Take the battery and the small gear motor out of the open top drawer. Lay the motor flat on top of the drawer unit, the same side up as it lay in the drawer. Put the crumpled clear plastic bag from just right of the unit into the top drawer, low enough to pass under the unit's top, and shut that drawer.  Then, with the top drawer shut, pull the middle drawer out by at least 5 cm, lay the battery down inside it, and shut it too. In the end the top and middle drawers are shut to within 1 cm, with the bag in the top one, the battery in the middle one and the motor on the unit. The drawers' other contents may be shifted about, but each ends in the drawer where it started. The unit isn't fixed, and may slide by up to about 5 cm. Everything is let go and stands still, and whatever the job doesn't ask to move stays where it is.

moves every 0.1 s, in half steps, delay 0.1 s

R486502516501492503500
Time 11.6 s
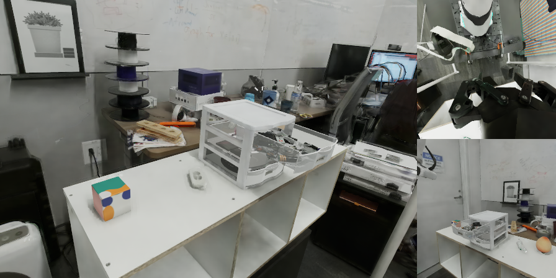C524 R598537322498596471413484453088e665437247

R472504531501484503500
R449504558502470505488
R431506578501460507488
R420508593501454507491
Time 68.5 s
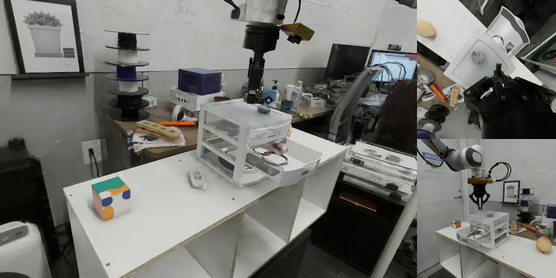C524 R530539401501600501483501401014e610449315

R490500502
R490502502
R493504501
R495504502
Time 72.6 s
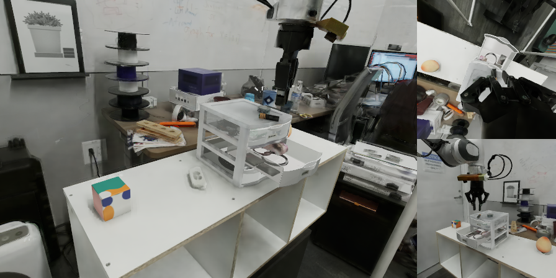C524 R546537394501600497456498410034e619440306

R466506526506486501500
R476504524504492500500
R484504521504494500500
R490502517505494498500
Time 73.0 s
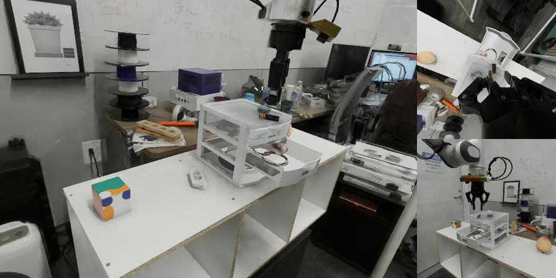C524 R542537396500600497461498408042e617441308

R493502515505494498500
R497500512505496498500
R497500512505496498500
R498500510505496498500
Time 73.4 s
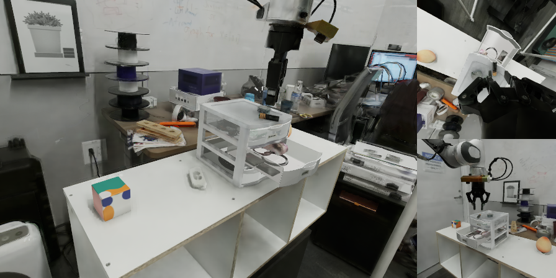C524 R541537397500600498462498408042e617442308

R498502508
R497502505
R498502504
R498502504
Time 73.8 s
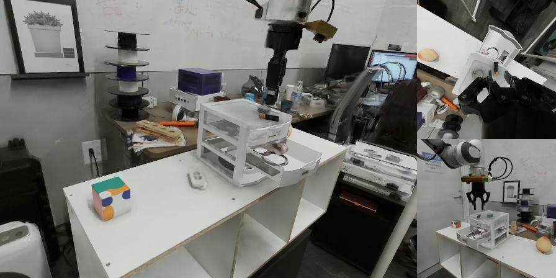C524 R541537397501600499463500407042e616442309

hold
hold
hold
hold
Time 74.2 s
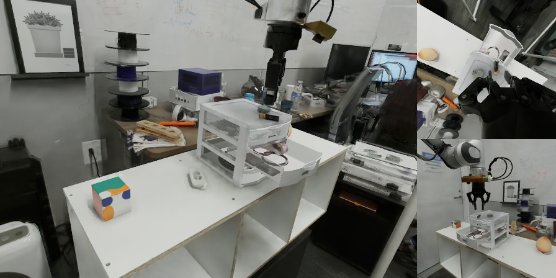C524 R541537398501600500463500407042e616442309

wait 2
R500518500500500500490
R499538502500498500490
R499548502498498499493
R500552500
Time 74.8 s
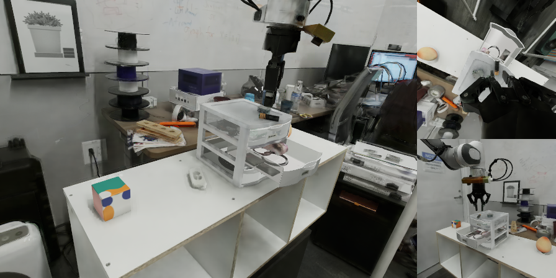C524 R540540398500600500464500407031e616443309

R503544499
R503536499
R505520498
R505508498
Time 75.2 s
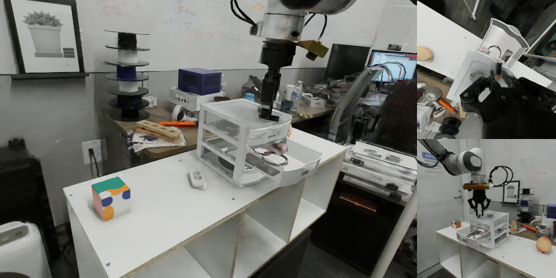C524 R540547399501600499464499407032e614445312

R506502496
R506500496
R506500496
R506500496
R506498496502500501468
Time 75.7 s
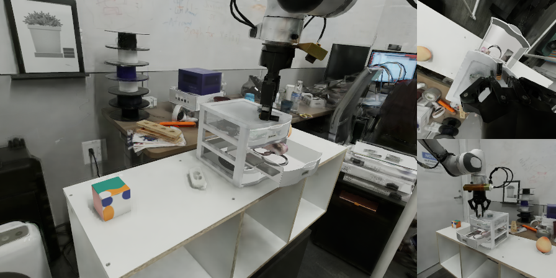C524 R540547399501600499464499407032e614445312

R506498496502500501468
R506498496500500500472
R506498496500500500481
R505482498500500500486
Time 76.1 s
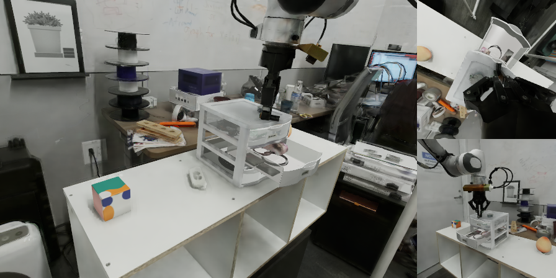C524 R540548399500600500464500407014e614445312

R503468497500500500486
R504448495500500500486
R506434492
R507446490
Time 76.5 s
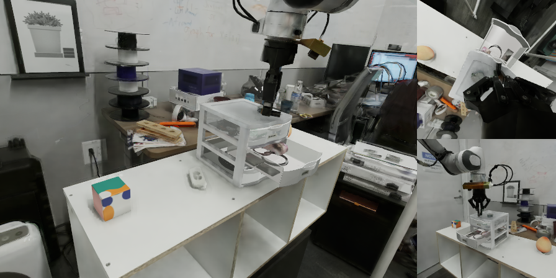C524 R540544399500600501465501407014e615443310

R505464489
R502482492495502497490
R502494492495502497490
R501500494493502497490
